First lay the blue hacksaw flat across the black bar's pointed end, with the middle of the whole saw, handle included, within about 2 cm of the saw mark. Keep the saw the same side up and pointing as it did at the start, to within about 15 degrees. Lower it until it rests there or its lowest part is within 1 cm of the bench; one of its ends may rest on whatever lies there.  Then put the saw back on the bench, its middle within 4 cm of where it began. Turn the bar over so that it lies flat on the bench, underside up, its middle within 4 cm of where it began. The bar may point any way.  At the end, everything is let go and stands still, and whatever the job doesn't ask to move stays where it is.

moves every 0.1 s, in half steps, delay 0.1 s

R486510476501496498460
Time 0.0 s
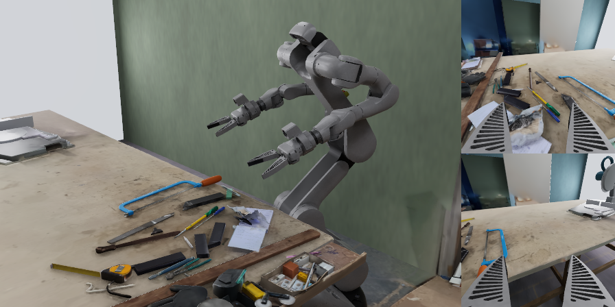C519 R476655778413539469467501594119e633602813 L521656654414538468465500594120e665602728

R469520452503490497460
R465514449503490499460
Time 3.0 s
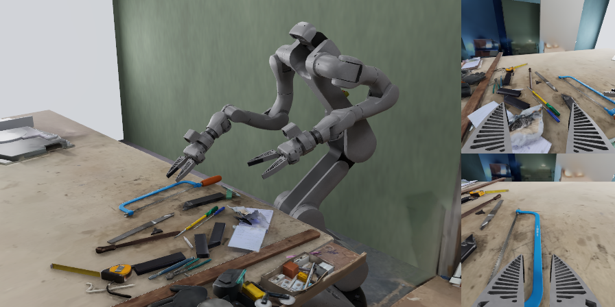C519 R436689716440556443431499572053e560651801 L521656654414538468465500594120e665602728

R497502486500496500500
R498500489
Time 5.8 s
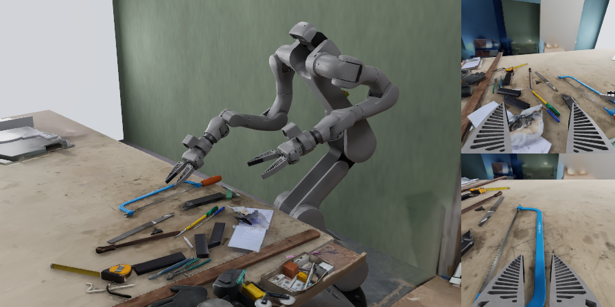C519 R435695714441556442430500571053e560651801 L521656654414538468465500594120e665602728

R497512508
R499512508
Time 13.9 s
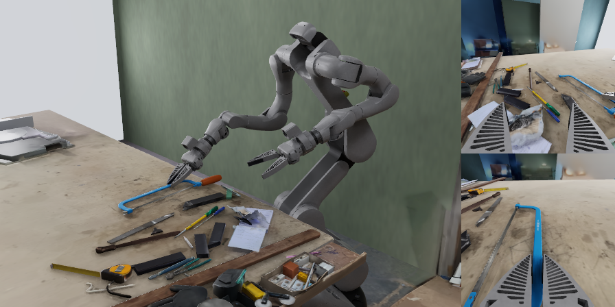C519 R434696715440555442430501572019e559651802 L521656654414538468465500594119e665602728

R501504503
R501504503
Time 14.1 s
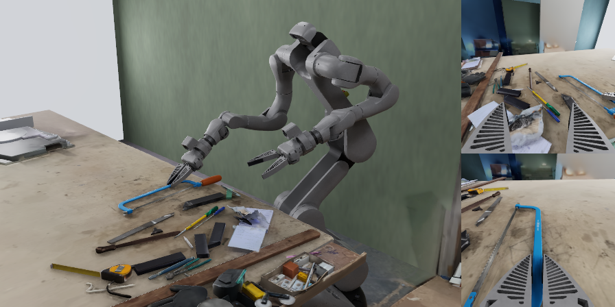C519 R434696715440555442430501572019e559651803 L521656654414538468465500594119e665602728

R501504503
R501504503
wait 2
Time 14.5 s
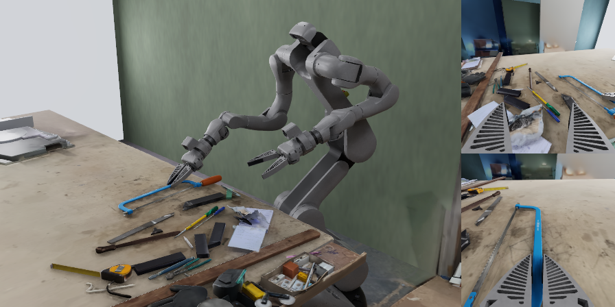C519 R434697715440555442430500572019e559651803 L521656654414538468465500594119e665602728

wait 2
R500500500502500501540
R500500500502500501540
R502500501500500500540
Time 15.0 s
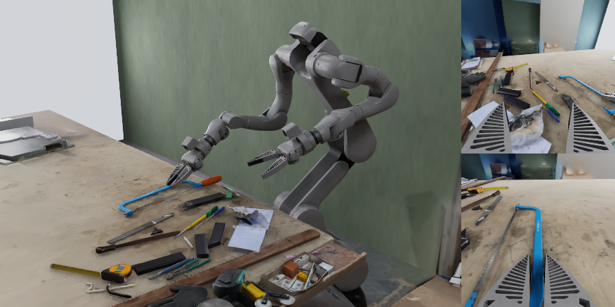C519 R434696715440555442430500572051e559651803 L521656654414538468465500594119e665602728

R499502502500500500516
R499502502500500500507
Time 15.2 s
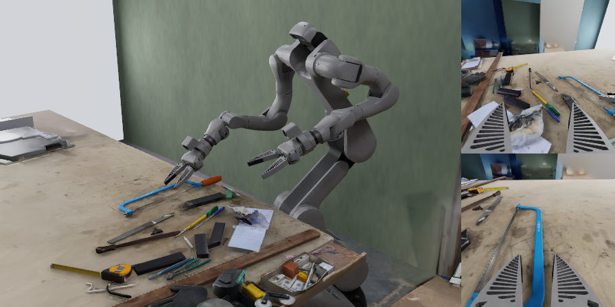C519 R434696715440555442430500572065e559651803 L521656654414538468465500594119e665602728

hold
hold
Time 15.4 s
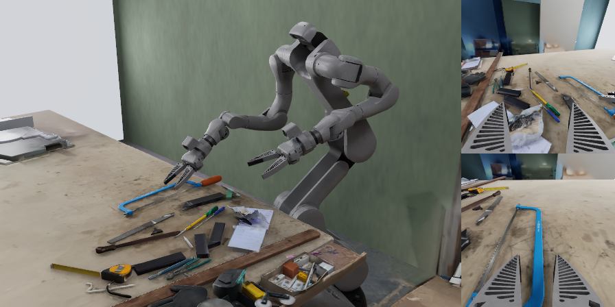C519 R434696715440555442430500572067e559651803 L521656654414538468465500594119e665602728

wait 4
R503466499
R503432497
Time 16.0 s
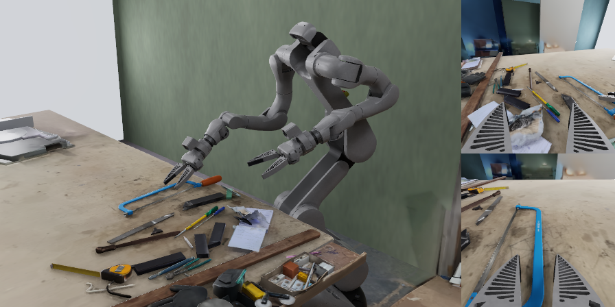C519 R435695715440555442430500571067e559651803 L521656654414538468465500594119e665602728

R519432483500504500500
R537448469500508500500
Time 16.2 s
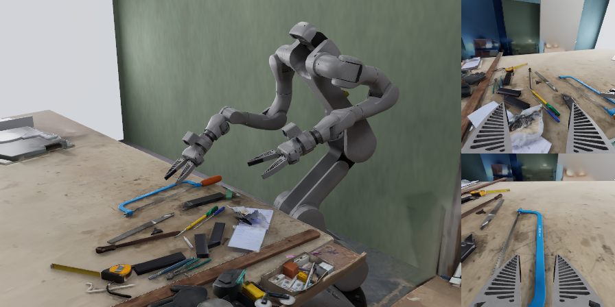C519 R436687714439555443431500572067e560651801 L521656654414538468465500594119e665602728

R546466461500506500500
R550486463500506500500
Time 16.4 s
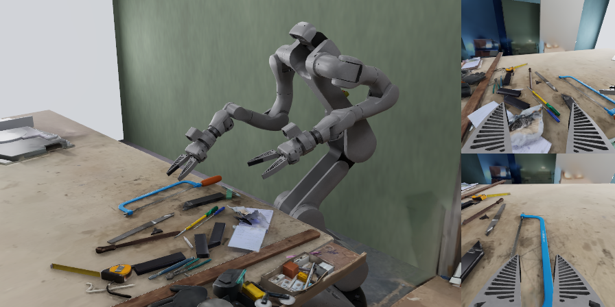C519 R441683710438555444433500574067e563650798 L521656654414538468465500594119e665602728

R557498461500508500500
R560504458501510498500
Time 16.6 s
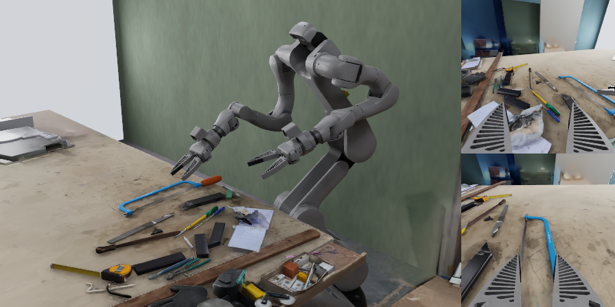C519 R446683706436555446435499576067e568650795 L521656654414538468465500594119e665602728

R560504458501510498500
R561502456501508498500
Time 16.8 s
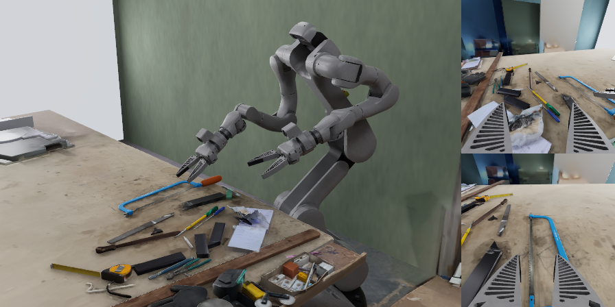C519 R452684701435555448437499578067e573649792 L521656654414538468465500594119e665602728

R558500459500508500500
R556500459498510499500
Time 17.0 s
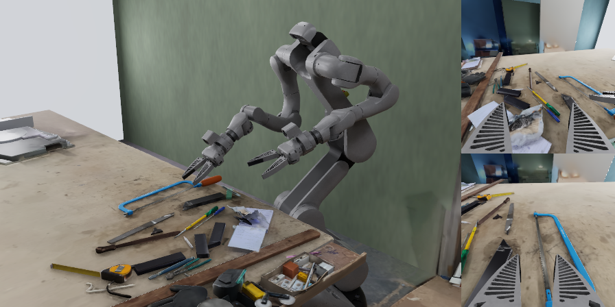C519 R458684697433555450439499579067e579647789 L521656654414538468465500594119e665602728

R558504457499510497500
R558502457501508498500
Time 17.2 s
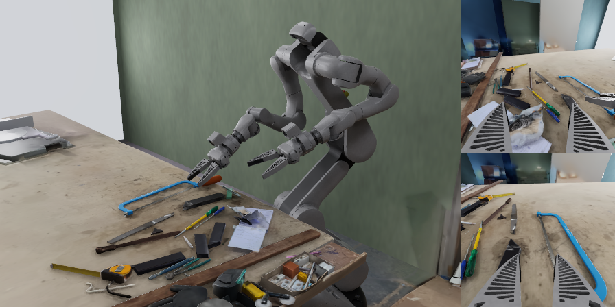C519 R464684693432556452442499582067e584645786 L521656654414538468465500594119e665602728

R552504462500508500500
R543506469500506500500
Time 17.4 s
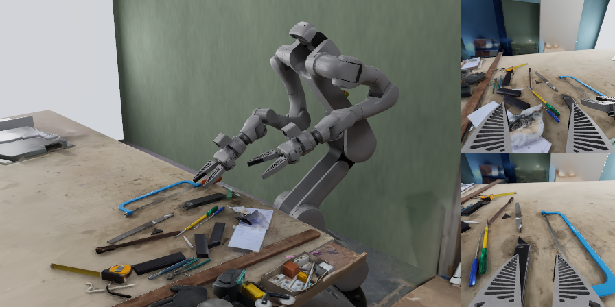C519 R469684689431556454444499583067e588643784 L521656654414538468465500594119e665602728

R535506474500506500500
R527502480
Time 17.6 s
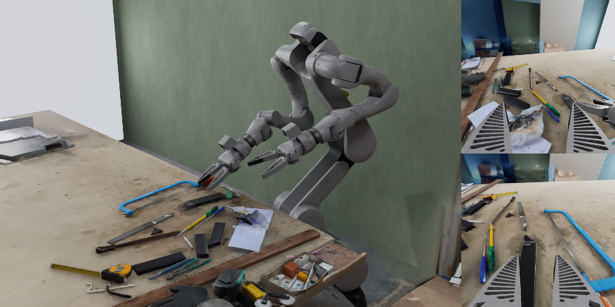C519 R473685686430556456446499584067e591641783 L521656654414538468465500594119e665602728

R521502484e504498501
R512508491e495504507
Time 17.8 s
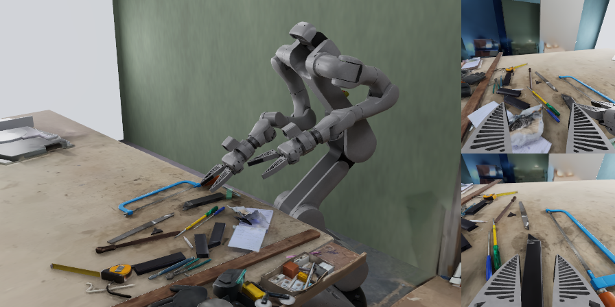C519 R475686685430556456447499585067e592640783 L521656654414538468465500594119e665602728

R505510493500502500500
R503508492
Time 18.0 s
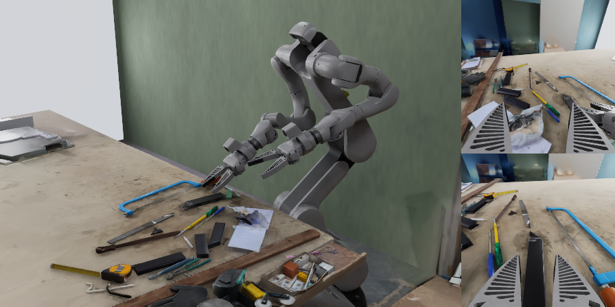C519 R476688685429556457447499585067e592641783 L521656654414538468465500594119e665602728

R505504491
R507504494e490508509
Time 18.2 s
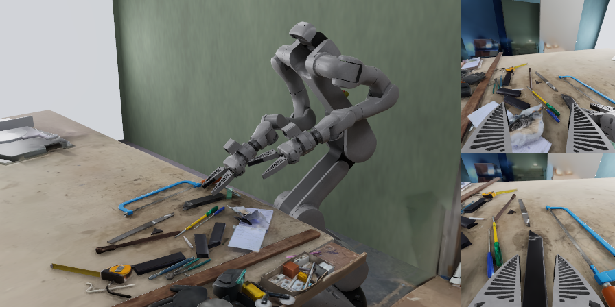C519 R476688684429556457448499585067e592641783 L521656654414538468465500594119e665602728

R507506494e490508511
R499504496
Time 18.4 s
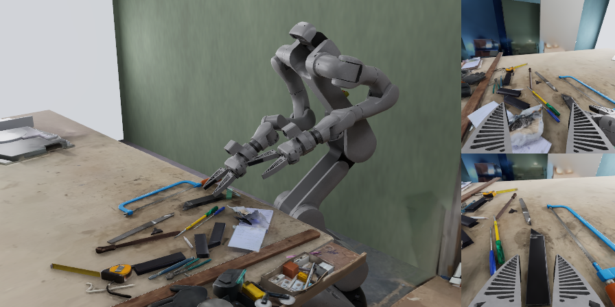C519 R477690684430557457448500585067e592641784 L521656654414538468465500594119e665602728

R500504494
R500500494
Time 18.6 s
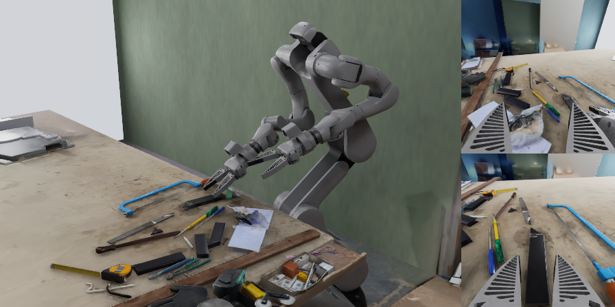C519 R477691684430556457448499585067e591641784 L521656654414538468465500594119e665602728

R499496496
R499494497
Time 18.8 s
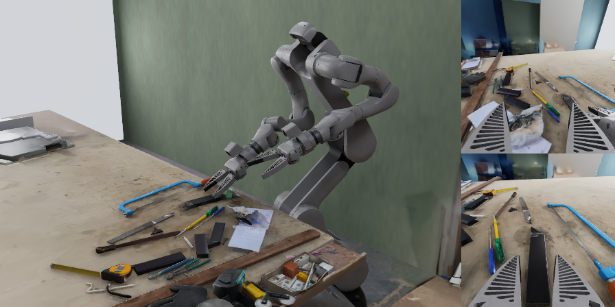C519 R477691684430556457447499585067e591641784 L521656654414538468465500594119e665602728

R499494497
R499494497
R499496497
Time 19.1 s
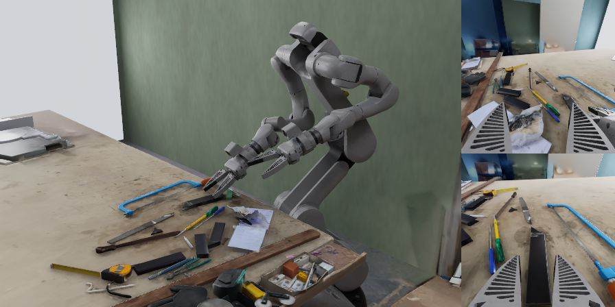C519 R477690683429556457447499585067e591641784 L521656654414538468465500594119e665602728

hold
hold
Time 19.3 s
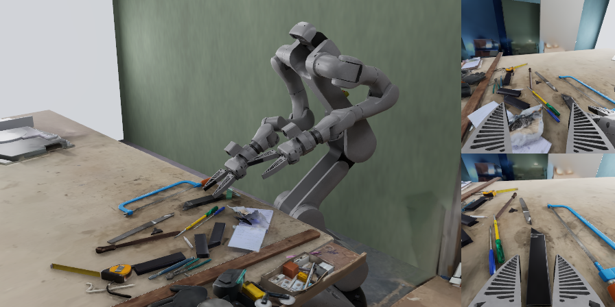C519 R477690683429556457447499585067e591642784 L521656654414538468465500594119e665602728

hold
R500510500
R498520499
R497524503
